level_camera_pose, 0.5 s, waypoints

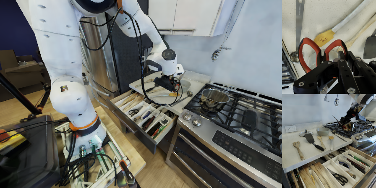R 221 394 682, 25 81 53, -75 -19 64, 8. Camera 567, -1 58 82, 100 2 0
R555598421525581553425481564008

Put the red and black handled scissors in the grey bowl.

R590604466526581552426482565000
